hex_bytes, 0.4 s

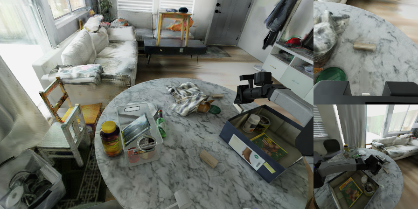R 501 520 700, -15 64 76, 98 -1 21, 13. Camera 604, 4 63 78, 100 -6 0

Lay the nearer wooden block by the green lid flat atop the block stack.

AA67AE58F7A996D7A0EAB
